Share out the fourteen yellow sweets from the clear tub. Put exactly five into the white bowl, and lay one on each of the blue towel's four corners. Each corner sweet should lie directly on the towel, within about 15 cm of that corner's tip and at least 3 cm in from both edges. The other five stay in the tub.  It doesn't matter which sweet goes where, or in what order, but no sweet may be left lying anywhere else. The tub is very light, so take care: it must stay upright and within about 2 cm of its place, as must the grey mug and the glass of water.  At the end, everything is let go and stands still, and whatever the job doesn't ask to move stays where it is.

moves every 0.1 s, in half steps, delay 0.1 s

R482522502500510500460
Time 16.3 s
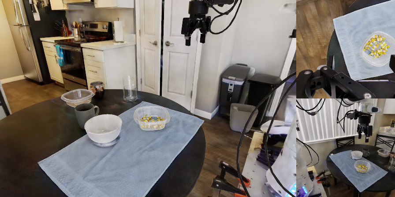C525 R548529438501600504422503438088e618452339

R466544504499522502460
R448566506499528502460
R437582508499528502460
R437582508497526501469
R437582508499526502479
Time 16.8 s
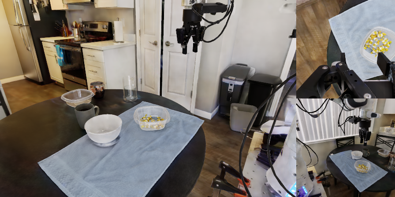C525 R542537439502600503415503447049e614452342

R437580508499526502489
R435580507499526504500
R453556505499520504500
R453558505499520504500
R448558508500522504500
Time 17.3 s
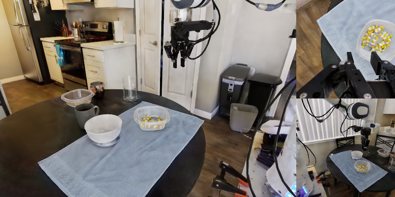C525 R532552440502600502409503460033e605453350

R439566509500524504500
R450552507499518502500
R448558508499518502500
R443560510499520502500
R436568512499524504500
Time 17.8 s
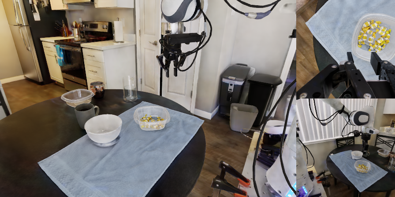C525 R525563440502600501404502470033e598454356

R447552510499518502500
R446558511499520502500
R444562513499522502500
R437572512499524504500
R451556509499518504500
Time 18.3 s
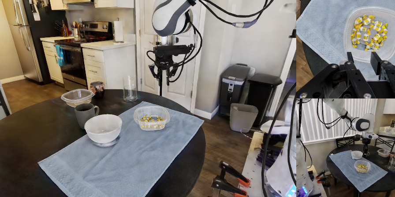C525 R516574442502600501402502482033e590457362

R456558509499518504500
R462554509499520502500
R465550508499520502500
R466546506499518502500
R470538506499514504500
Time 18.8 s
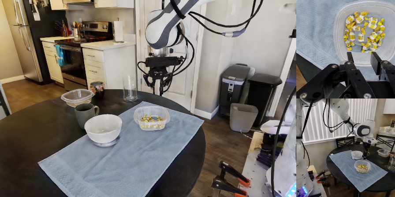C525 R510585442501600500400501493033e583461368

R476532506500510504500
R481526504500508504500
R484522502501506503500
R485520501499506502500
R487520501
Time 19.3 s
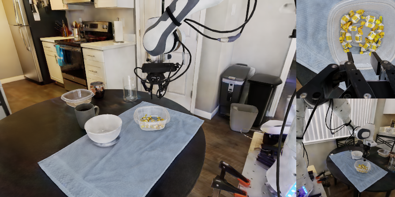C525 R508590443501600500400501497033e579464370

R487522501
R487520501
R487514501
R489508500
R489502500
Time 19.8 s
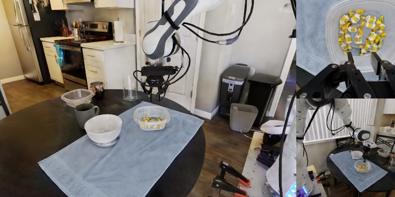C525 R508594443501600499400501498033e578465372

R489500500
R490500498
R492500499
R494502500
hold
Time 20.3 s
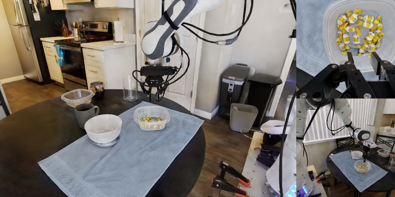C525 R506594443500600499400500499033e577465372

hold
hold
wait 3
R500524500500500500490
R496548500500498500490
R493576502500496500492
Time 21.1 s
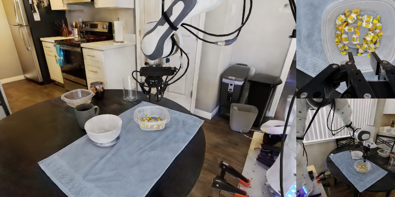C525 R506595443500600500400500500027e576466373

R492594503
R494576504
R494572504500494500500
R493564506500494500500
R493558506500494500500
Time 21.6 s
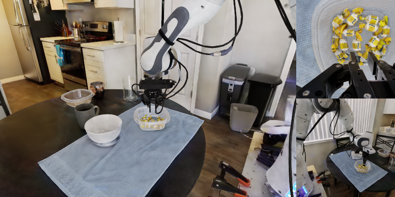C525 R505609443500600500400500499023e571472377

R496554505
R503542499
R509532493
R508516495
R507506494
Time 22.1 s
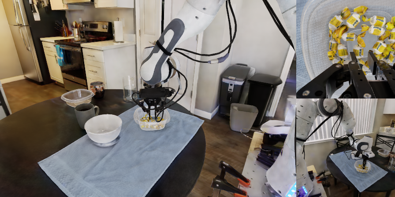C525 R505618443501600500400501499023e567476380

R507500494
R506498496
R507498494
R507498494
R508498495
R508496497
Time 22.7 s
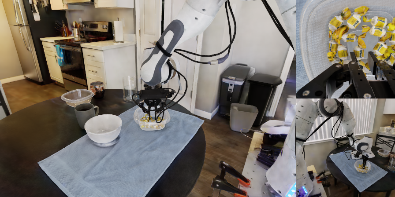C525 R505619443500600500400500497023e567476381

R505504498
R504510500
R502516501
R501520503
R499520502
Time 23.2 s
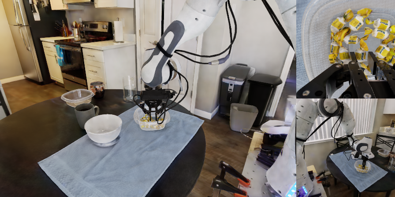C525 R505620443500600500400500496023e566477381

R499520504
R499516504500500500477
R499512504500500500477
R499508504500500500480
R499506504500500500488
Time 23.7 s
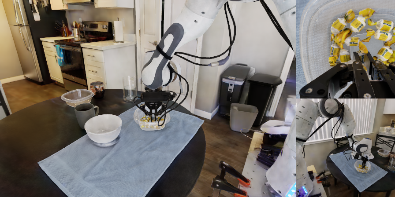C525 R506622442500600500400500496013e566477381

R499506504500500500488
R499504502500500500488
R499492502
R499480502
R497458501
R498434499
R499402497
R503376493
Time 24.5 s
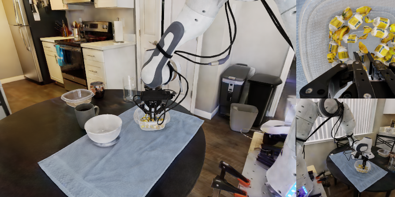C525 R504619443499600501400499496013e567476380

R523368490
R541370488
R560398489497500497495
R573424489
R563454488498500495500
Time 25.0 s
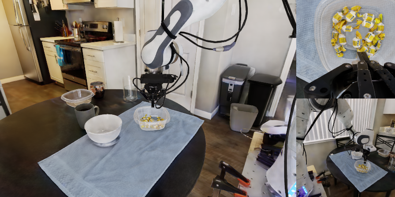C525 R506601445497600501400497496000e574468375

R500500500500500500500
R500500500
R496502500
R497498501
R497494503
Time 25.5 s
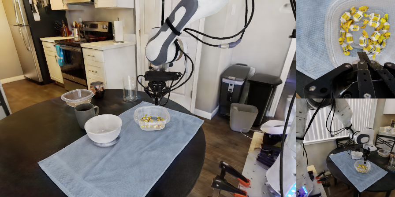C525 R509599445497600501400497496000e577466373

R497494503
R490498494501490498533
R484500485501480498533
R482504480499476497530
R482506480500478496520
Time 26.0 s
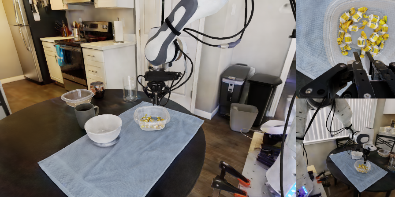C525 R508599444497600501400497491018e577466373

R485506483500478496511
R488506487500478496500
R490506487500476494500
R491506490500474494500
R493506491500478494500
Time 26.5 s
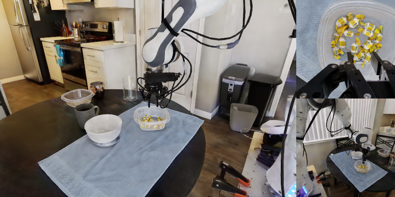C525 R504600440497600500403497477034e576466373

R496504494500486494500
R501502498500492494500
R504500501500496494500
R504500501500496494500
R504500501500496494500
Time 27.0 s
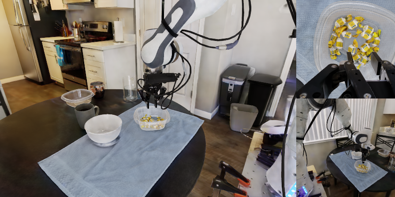C525 R503600439497600500404497471034e575467373

R504500501500498494500
R504500500
hold
hold
hold
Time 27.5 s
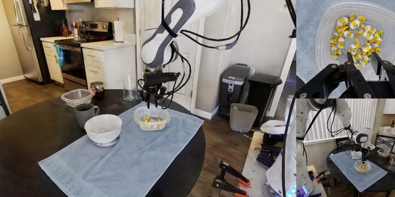C525 R504600439500600500405500469034e575467373

hold
hold
hold
hold
hold
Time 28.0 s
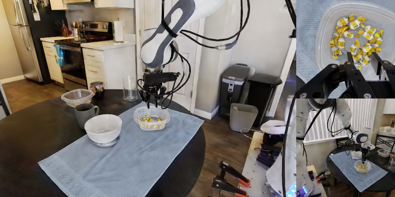C525 R504600439500600500405500470034e575467373

R500526500500500500494
R499552502500500500494
R497574503500500500495
R490588509
R487584512
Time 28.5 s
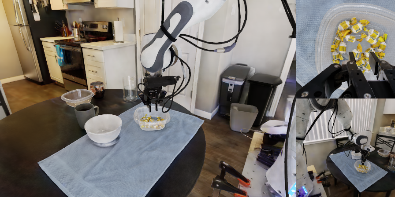C525 R505606438502600498405501470027e573469375

R484572513
R491552507504500506500
R497536503504500506500
R497518501504500506500
R497508501502500505500
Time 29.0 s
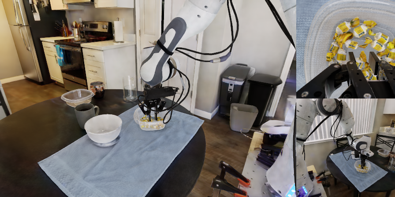C525 R505618439502600498405502470027e568475379

R497502501502500505500
R497500503502500505500
R497500503502500505500
R497500503502500505500
hold
hold
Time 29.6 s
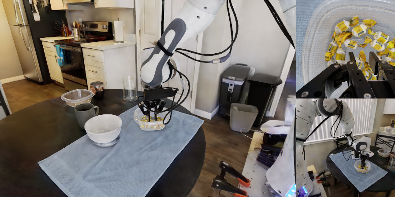C525 R504619439501600499405501470027e567475380

R503510497
R503516499
R500520500
R499522502
R499520502
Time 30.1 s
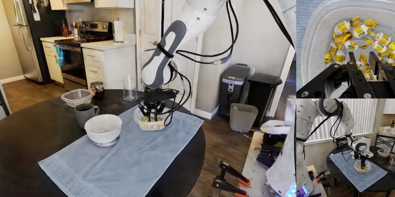C525 R504621439500600500405500470027e567476380

R497516501
R497510503500500500473
R497506503499500502473
R497502503499500502476
R497500501500500500486
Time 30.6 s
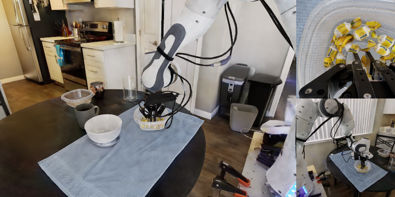C525 R504623439500600500405500470009e566477381

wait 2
R500484500
R497468501
R498438499
R500408500
R504378495
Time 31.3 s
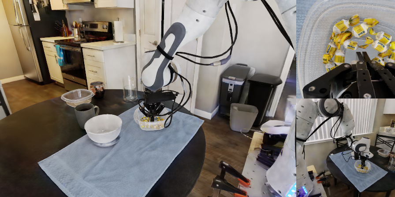C525 R503620440499600501405500470003e567476380

R507358492
R511366489
R513382488
R516422487
R518458488
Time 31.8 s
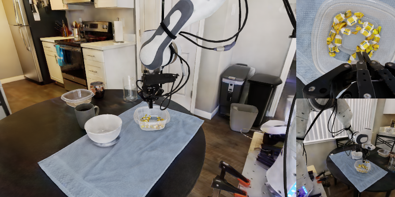C525 R502600441498600501405499470003e574468374

R518482488
R518492488496498494498
R518494488
R515492489
R512490492
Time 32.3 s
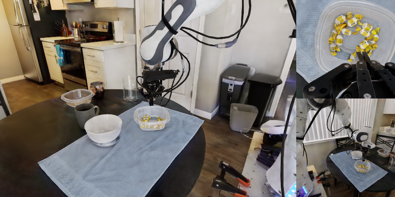C525 R503597440499600500405499470003e576466372

R508490495
R505490498
R504494500
hold
hold
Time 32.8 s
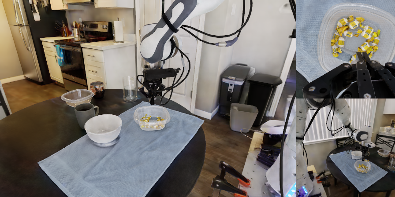C525 R504596439500600499405500469003e576465371

hold
hold
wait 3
R525500503501492503498
R551500502501482503498
R578500502501476503498
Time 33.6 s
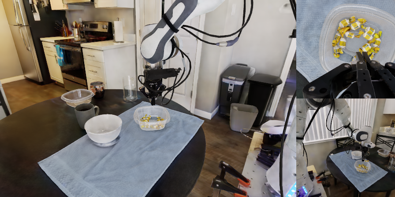C525 R506596439501600499406501467003e577465371

R593500504501476503498
R588498504503478503498
R589504502503478503498
R587508502505478504498
R589514502505478504498
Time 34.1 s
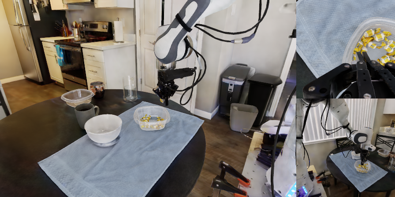C525 R522597439502600498411501454003e584461369

R589524502505478504498
R588532504505478504498
R583538506505478504498
R577548506505478504498
R570556508505476504498
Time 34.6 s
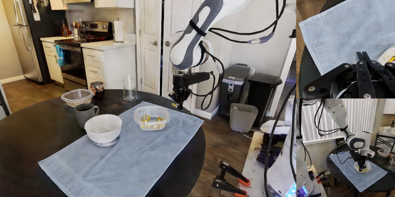C525 R539603438502600498419500442003e589460369

R557552509505478504498
R543556510503478503498
R531556514503480503498
R524554516503482503498
R513544516503488503498
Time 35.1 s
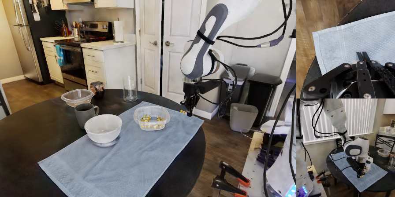C525 R550612437501600498428500431003e589460372

R507540516503494503498
R502534516
R501532515
R501530515
R499526515
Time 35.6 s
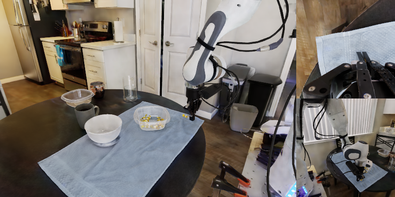C525 R553617437502600498431500428002e588463375

R497526514
R497526514
R494524515
R492520514503502503531
R492518514502502505531
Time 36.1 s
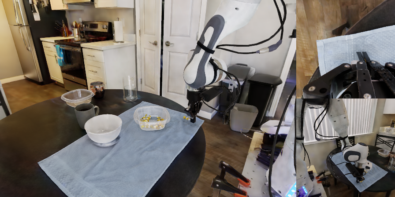C525 R555620438502600499431500428004e587464377

R490514515502502505528
R490512515502502505518
R488510515503500503509
R488510515
R489510511
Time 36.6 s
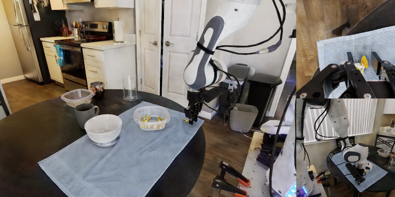C525 R555621438501600499431500428033e586464378

R492508510
R495504509
R495502507
hold
hold
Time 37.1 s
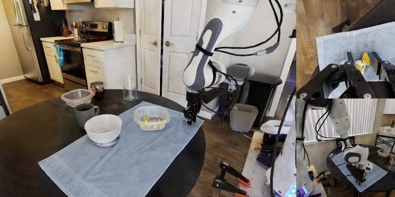C525 R554623439500600500431500428034e586465380

hold
R501498496
R501498496
R501498496
R501498496
R501498496
R501498496
R501498496
R497484497
R493472495
R482446495499498502500
R475422493497494501500
R457396490495486502500
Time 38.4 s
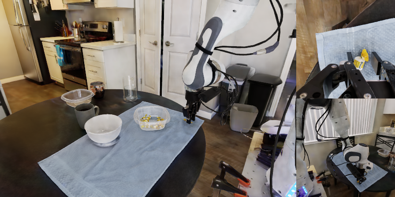C525 R552620440500600500431500427034e587464378

R443378487492478503500
R429388485490476503505
R422406485490478503505
R422430485490480503500
R417454487490480503500
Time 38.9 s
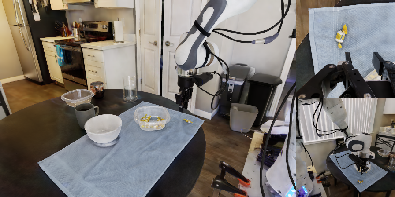C525 R540603438497600496441496419039e591459369

R414472488491480501500
R411480491491480501500
R406492494491480501500
R403502495491480501500
R403510497491480501500
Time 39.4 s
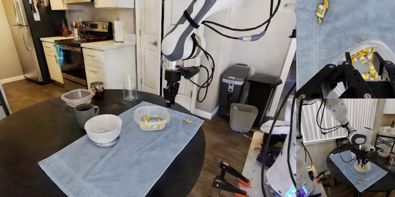C525 R524596435495600492452491412039e588460368

R408516499491482501500
R418518501491482501500
R432518504492484499500
R445516504492488499500
R457512505494490498500
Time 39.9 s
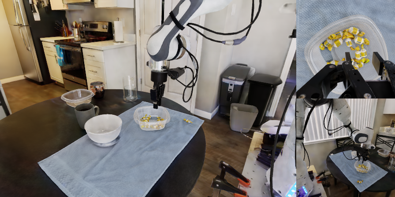C525 R509597434494599489463487408039e582464373

R464512503494490498500
R471512502494490498500
R474512501494490498500
R478512502494492500500
R478512500494492500500
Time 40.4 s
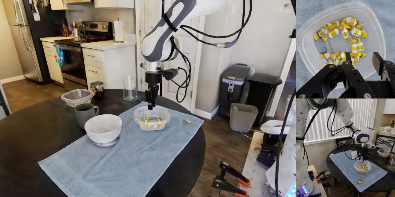C525 R503599434495599486469485406039e578467376

R478512500494492500500
R482510502494492498500
R489508502494496498500
R492506503
R497506503
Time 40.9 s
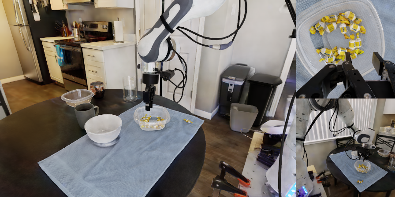C525 R500600434494599484474483405039e577468378

R499504502
R499504502
R499504502
R499504504
hold
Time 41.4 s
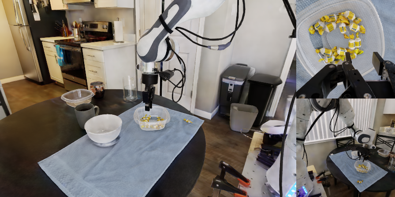C525 R499600434495598483474482405039e576469378

hold
hold
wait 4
R500522496505502498500
R497548492508506497500
R493570491510508497500
